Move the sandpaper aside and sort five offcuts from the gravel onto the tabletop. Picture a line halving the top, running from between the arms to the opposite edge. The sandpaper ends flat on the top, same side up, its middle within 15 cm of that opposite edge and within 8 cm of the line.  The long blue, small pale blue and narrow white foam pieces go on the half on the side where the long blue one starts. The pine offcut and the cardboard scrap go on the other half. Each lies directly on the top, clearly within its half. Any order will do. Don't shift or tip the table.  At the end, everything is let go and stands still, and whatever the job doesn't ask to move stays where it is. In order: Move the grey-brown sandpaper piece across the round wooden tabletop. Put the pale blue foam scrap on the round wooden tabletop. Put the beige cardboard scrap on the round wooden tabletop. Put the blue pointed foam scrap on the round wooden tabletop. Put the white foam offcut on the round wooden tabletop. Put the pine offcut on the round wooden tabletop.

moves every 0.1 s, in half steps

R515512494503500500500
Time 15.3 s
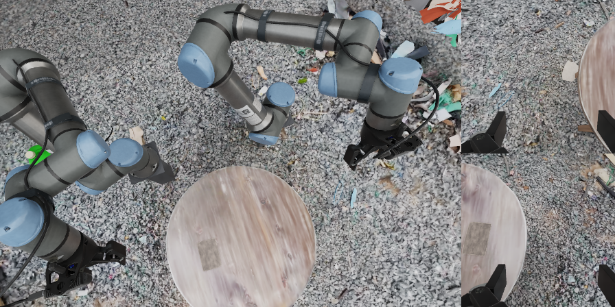C578 R414682208518588455407500464087 L597682281519588456407501462088

R557546481513500500500
R617596468526500502500
R668646467538502506500
R695686482544504511500
R699710506545506514500
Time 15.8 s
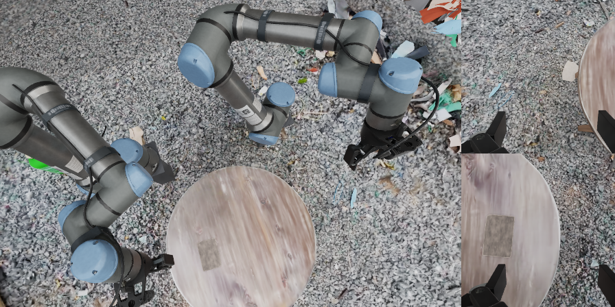C578 R445709203514596477406505466087 L597682281519588456407501462088

R684720532544506518500
R654706549537506521500
R613672553528506519500
R570612540518504513500
R530552520508502506500
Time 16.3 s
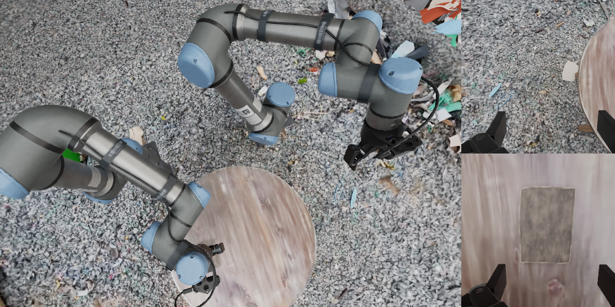C578 R472746211501600499404501471087 L597682281519588456407501462088

R508514506
hold
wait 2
R506534482500502500500
R514600452500506500500
R512630441500508500500
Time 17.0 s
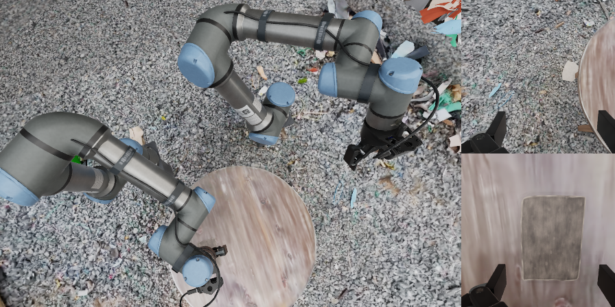C578 R475757207501600500404500473087 L597682281519588456407501462088

R503590462
R498528489
R498502499
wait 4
R500502500
R500504500
R500506500
R500506500
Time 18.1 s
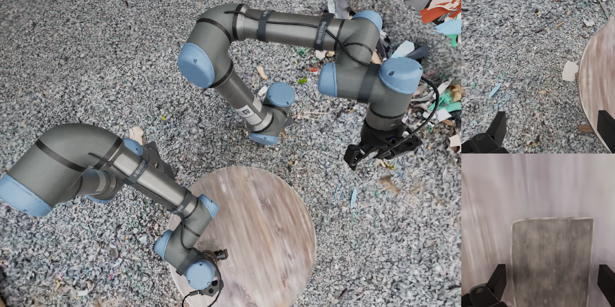C578 R475765204500600500403500474087 L597682281519588456407501462088

R500504500
R500504500
R500506500
R500506500
R500506500
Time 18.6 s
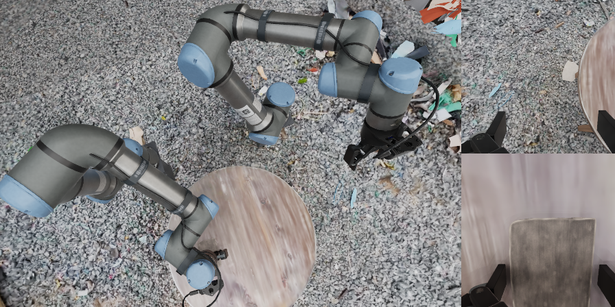C578 R475766204500600500403500474087 L597682281519588456407501462088

R500504500
R500506500
R500500500
hold
R499498502
R500496500
R500494500
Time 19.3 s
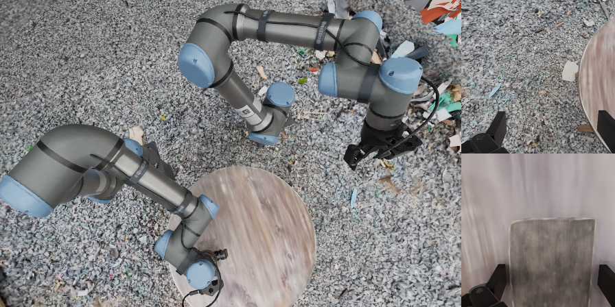C578 R475766204500600500403500474087 L597682281519588456407501462088

R503494500
R503494500
R503494500
R503496500
R503492500
R503490500
R500492500
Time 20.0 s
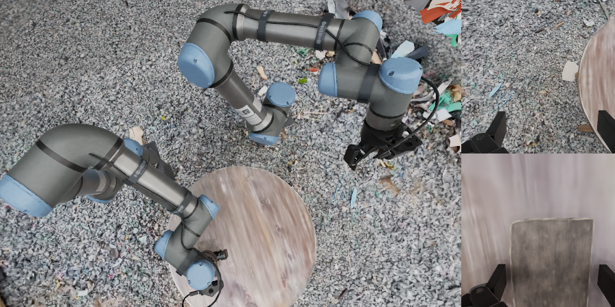C578 R475765204500600500403500474087 L597682281519588456407501462088

hold
R501498498500500500464
R501498498500500500464
R500498500500500500465
R499502502500500500481
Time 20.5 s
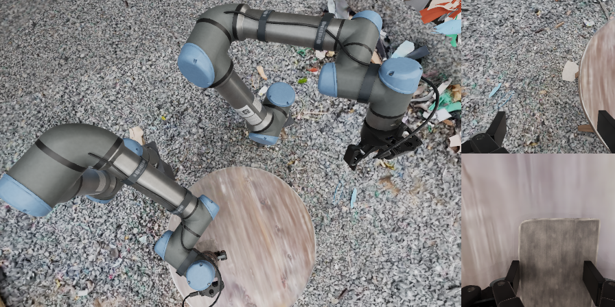C578 R476764204501600500403501474062 L597682281519588456407501462088

R496504502500500500488
R496506502500500500491
R498500503502500501493
hold
R500500500500500500500
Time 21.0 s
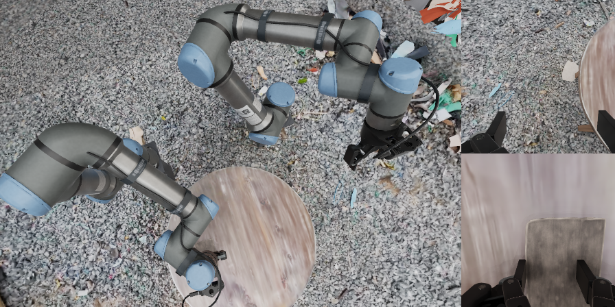C578 R476763204501600500403501474051 L597682281519588456407501462088

R500500500
hold
hold
R494498501500500503500
R490494503502500504500
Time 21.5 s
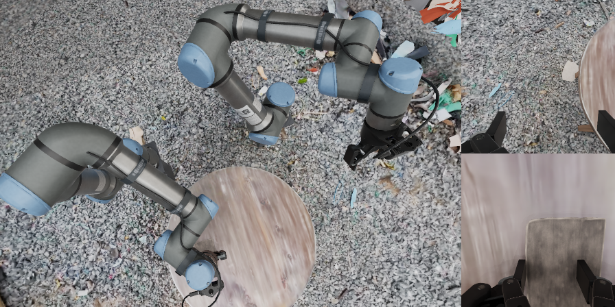C578 R476763204501600500403501474052 L597682281519588456407501462088

R492494501
R498496499
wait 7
R500492500
R500484500
R499468502
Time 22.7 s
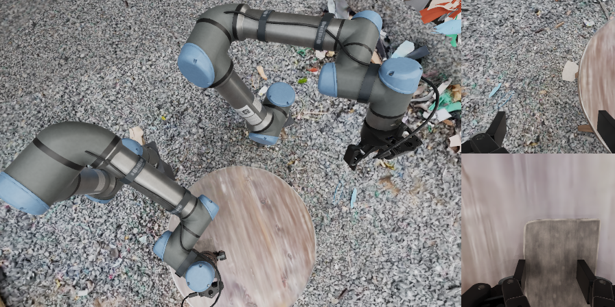C578 R475761204500600501403500474052 L597682281519588456407501462088

R500456500
R500466500
R500484500
hold
hold
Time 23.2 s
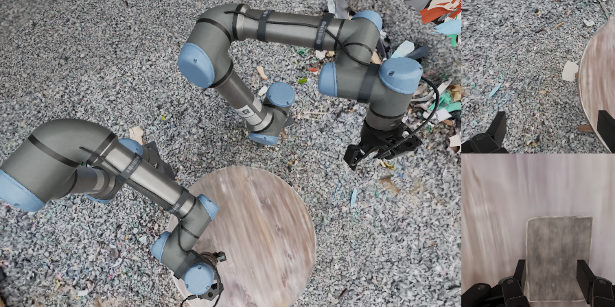C578 R475756204500600500403500474052 L597682281519588456407501462088

R494502501500500500535
R489506502500500500535
R489510502500500500534
R490512503500500500522
R492512501500500500510
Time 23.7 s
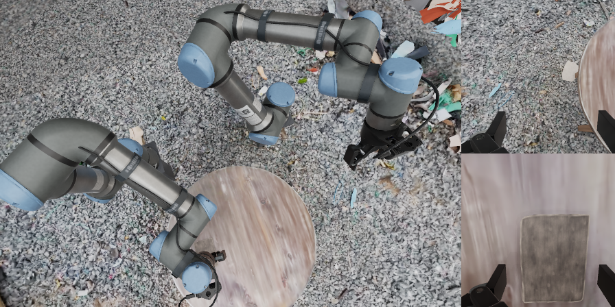C578 R473758204500600500403500474087 L597682281519588456407501462088

R493512500
R496510499
R497512500
R497514500
R497514500
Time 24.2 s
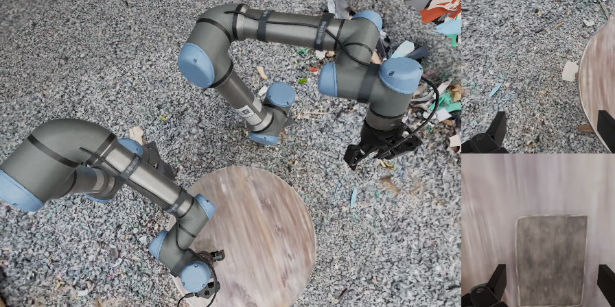C578 R472760204500600500403500474087 L597682281519588456407501462088

R497512500
R499510502
R499510502
R499510502
R499510502
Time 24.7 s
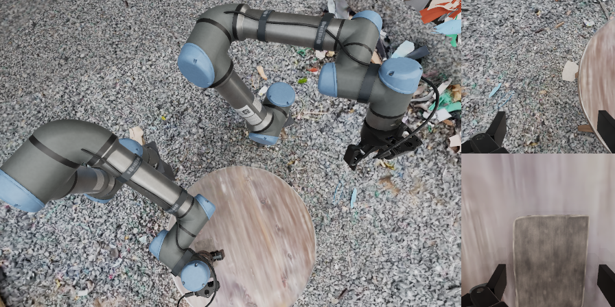C578 R472762204500600500403500474087 L597682281519588456407501462088

R500508500
R500508500
R500508500
R499510502
R499510502
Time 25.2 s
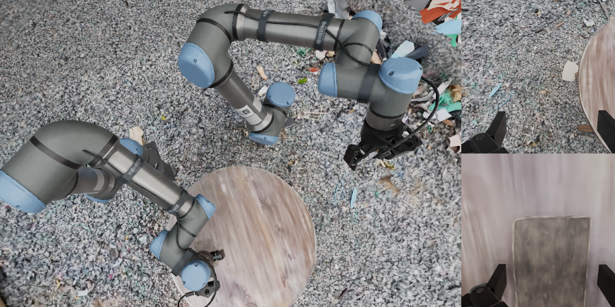C578 R472763204500600500403500474087 L597682281519588456407501462088

R499510502
R500508500
R500508500
R500508500
R499506502
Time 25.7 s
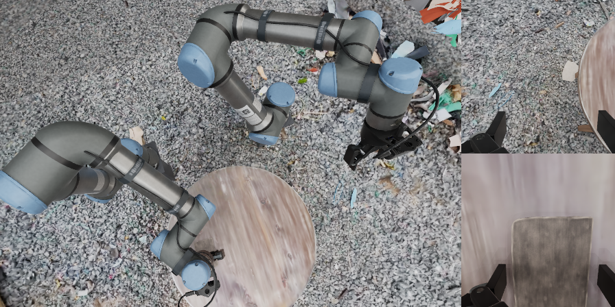C578 R472764204500600500403500474087 L597682281519588456407501462088

R499504502
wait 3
R500504500
R500506500
R500506500
R500504500
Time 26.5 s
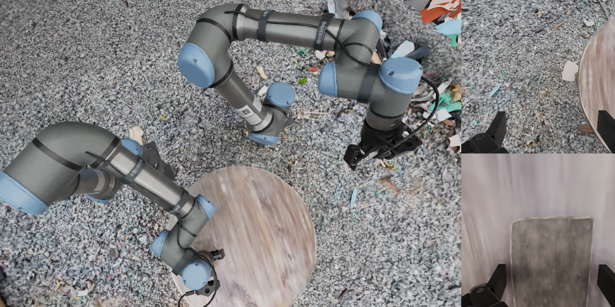C578 R472765204500600500403500474087 L597682281519588456407501462088

R500504500
R500506500
R500506500
R500504500
R500504500
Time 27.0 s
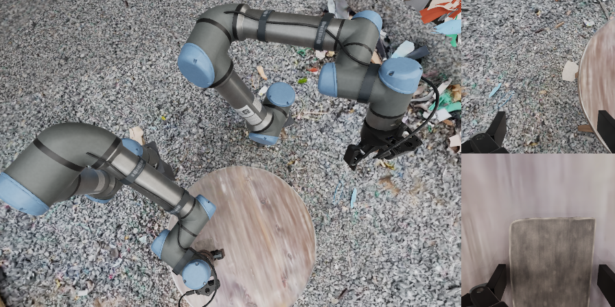C578 R472766204500600500403500474087 L597682281519588456407501462088

R500506500
R500506500
R500500500
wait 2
R500496500
R498494499
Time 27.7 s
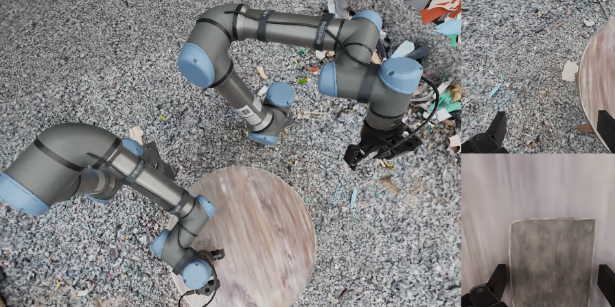C578 R472766204500600500403500474087 L597682281519588456407501462088

R498496499
R501496498
R501496498
R501496498
R501494498
R501492498
R501494498498500499493
R500496500498500499493
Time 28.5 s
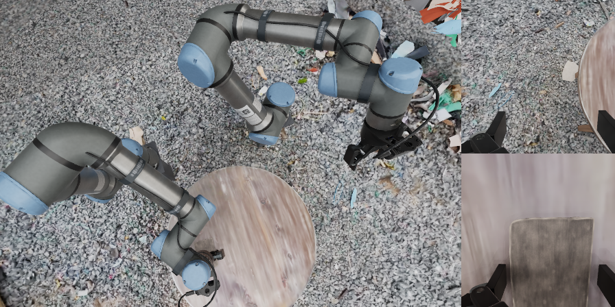C578 R472765204500600500403500474087 L597682281519588456407501462088

R500500500498500499494
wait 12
R500502500
hold
R500504500
R500504500
R500506500
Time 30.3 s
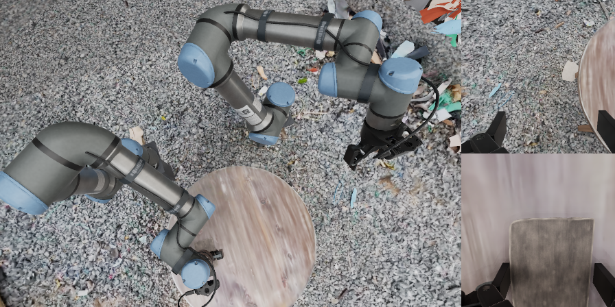C578 R472765204501600500403501474081 L597682281519588456407501462088

R500506500
R500506500
R500500500
hold
R499498502
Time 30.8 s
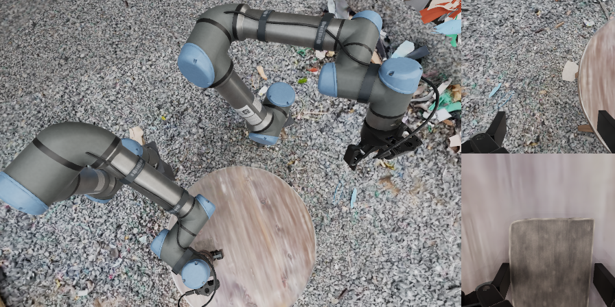C578 R472766204501600499403500474081 L597682281519588456407501462088

R500498500
R500496500
R501496498
R501496498500500500471
R501496498500500500471
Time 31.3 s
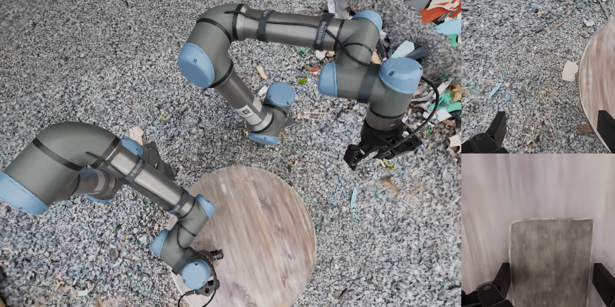C578 R472765204500600500403500474080 L597682281519588456407501462088

R501494498500500500472
R500492500500500500475
R501486498500500500475
R501480498500500500475
R501468498
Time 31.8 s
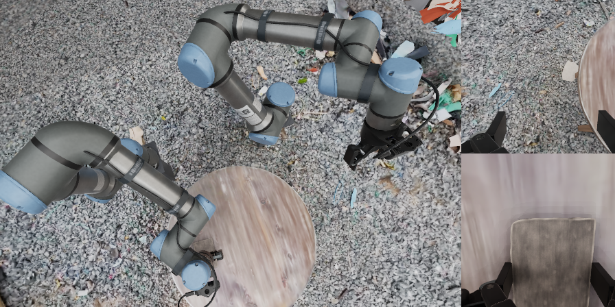C578 R472764204500600500403500474077 L597682281519588456407501462088

R500460500
R501470498
R501486498
hold
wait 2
R510496493
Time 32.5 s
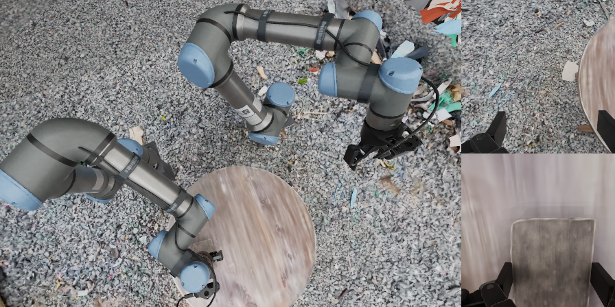C578 R472759204500600500403500474077 L597682281519588456407501462088

R533494477
R568492454
R599492432
R624496416
R635504409
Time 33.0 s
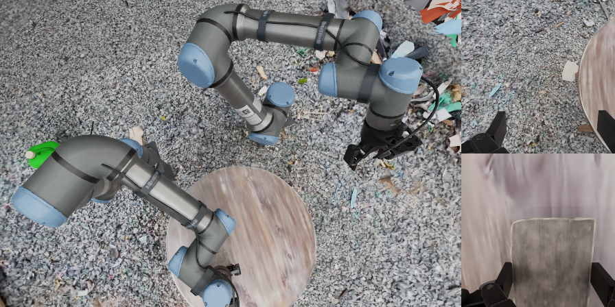C578 R491757191500600500403500474077 L597682281519588456407501462088

R641512407
R635520412
R623528420
R604532433
R580530451
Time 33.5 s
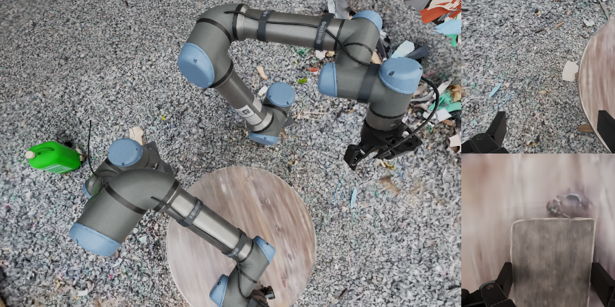C578 R519761172500600500403500474077 L597682281519588456407501462088

R550522470
R521512489
R506506499
hold
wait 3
R500506500
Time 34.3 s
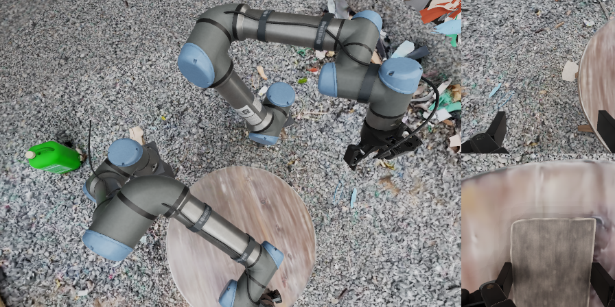C578 R523763170500600500403500474077 L597682281519588456407501462088

R500510500
R500512500
R500512500
R500508500500500500514
R500504500500500500511
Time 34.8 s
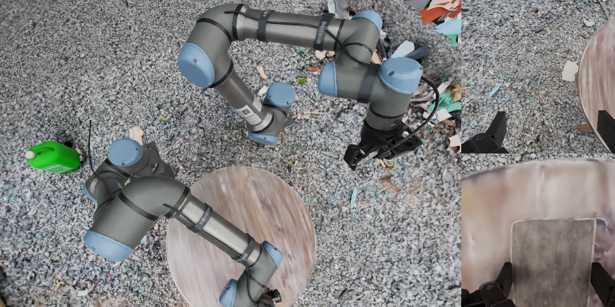C578 R523765170500600500403500474078 L597682281519588456407501462088

R500500500500500500511
R499500502500500500507
R500480500
R500460500
R501416498
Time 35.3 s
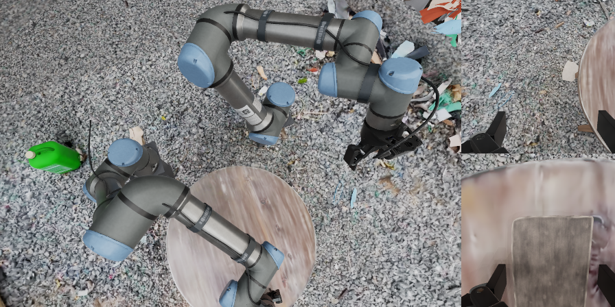C578 R523763170500600500403500474087 L597682281519588456407501462088

R501390498
R501414498
R501460498
R500492500
R500494500
R500494500
R501494498
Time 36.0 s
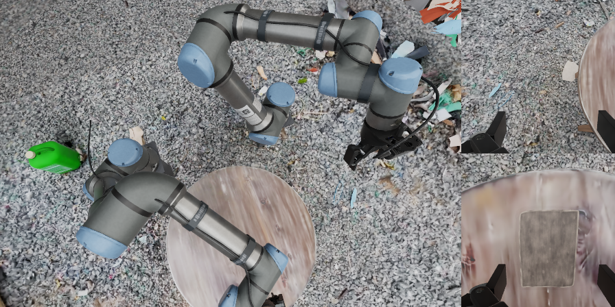C578 R523750170500600500403500474087 L597682281519588456407501462088

R501494498
hold
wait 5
R478502489500504500500
R417508460500518500500
R329516428500538500500
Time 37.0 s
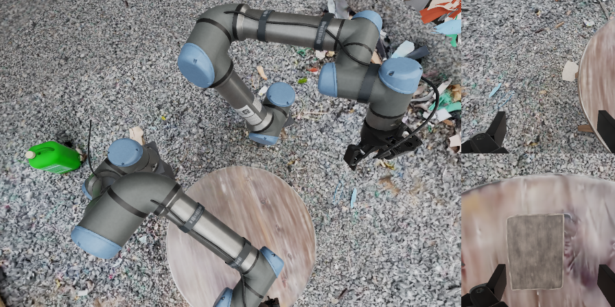C578 R519749168500600500403500477087 L597682281519588456407501462088

R239526410500558500500
R309518440500542500500
R272524452500550500500
R223532471500562500500
R249530477502556501500
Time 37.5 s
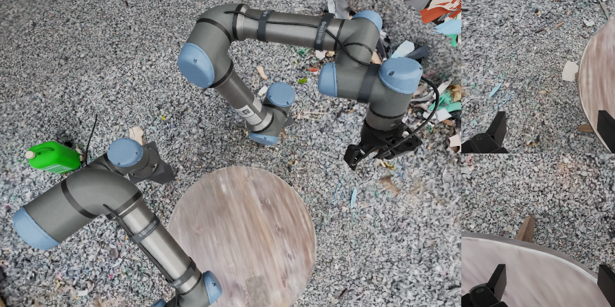C578 R458755153500600500403500524087 L597682281519588456407501462088

R253530508500556500500
R237536539500560500500
R261536540500554500500
R296528556500550500500
R316532571500548500500
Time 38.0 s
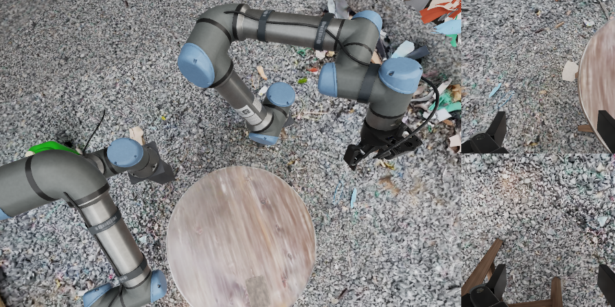C578 R410761160500600500420500559087 L597682281519588456407501462088

R285538595500556500500
R371524568500534500500
R445512533500516500500
R486504509
hold
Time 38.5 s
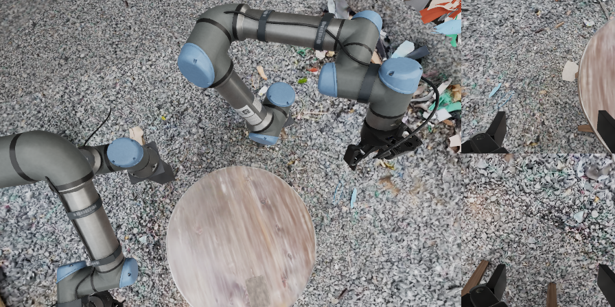C578 R387765171500600500434500575087 L597682281519588456407501462088

hold
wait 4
R500510497
R498534489500502500500
R496570479500506500500
R492610471502510501500
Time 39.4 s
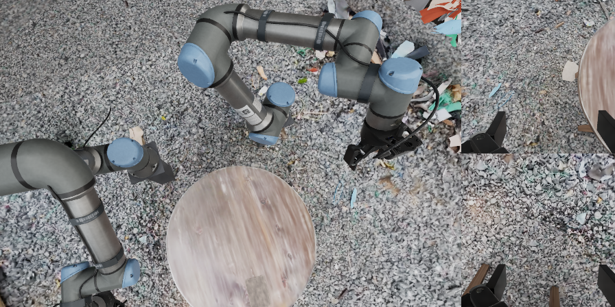C578 R386773169500600499435501576087 L597682281519588456407501462088

R487644470502514501500
R481674475502518501500
R475698486500520500500
R470716503500522500500
R467726523501522498500
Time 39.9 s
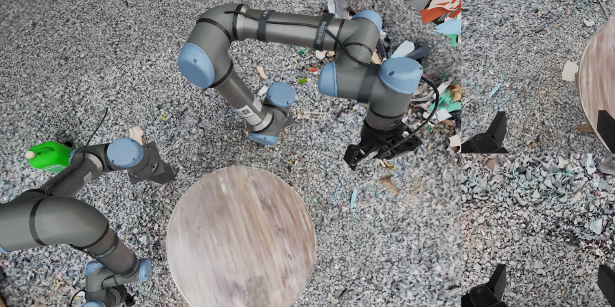C578 R382814165500600499447501585087 L597682281519588456407501462088

R462728547503522500500
R461724568503522500500
R461712588502522501500
R463696602500522500500
R464674611500522500500
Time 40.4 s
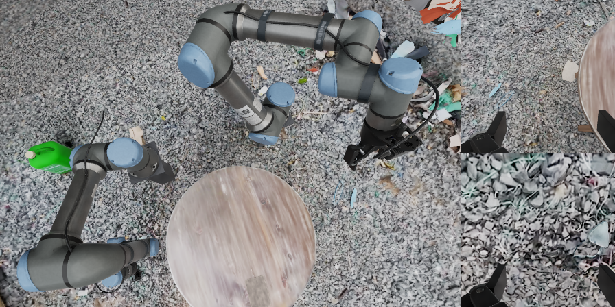C578 R373861182500600499463501593087 L597682281519588456407501462088

R467648613500520500500
R473622608502518501500
R478596599502514501500
R485570576502510501500
R490542550
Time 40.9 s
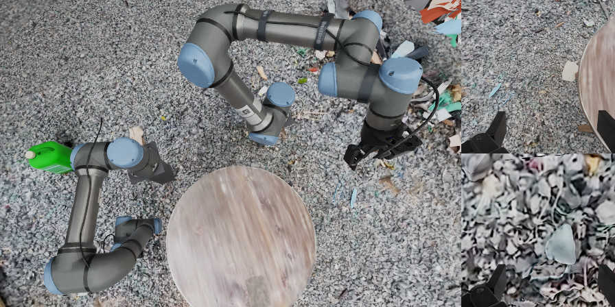C578 R368884202500600500474500596087 L597682281519588456407501462088

R496518522
R498506509
hold
hold
hold
R498512503500498500488
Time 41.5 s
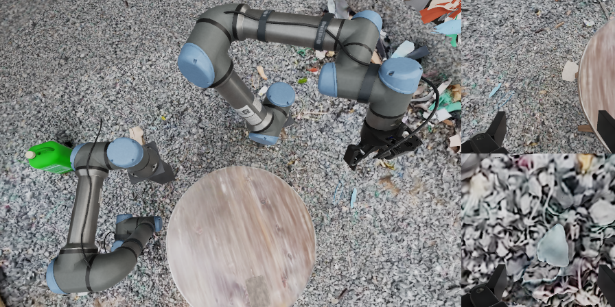C578 R368886204500600500474500597087 L597682281519588456407501462088

R494522505500496500488
R493530502500496500477
R493530502500496500488
R497530500500496500484
R497528500500498500495
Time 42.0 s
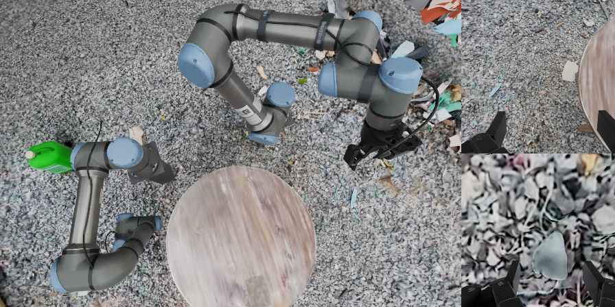C578 R366892205500600500471500596061 L597682281519588456407501462088

R501522498500500500490
R501518498500500500495
R501514498500500500495
R500510497
R501506498500500500460
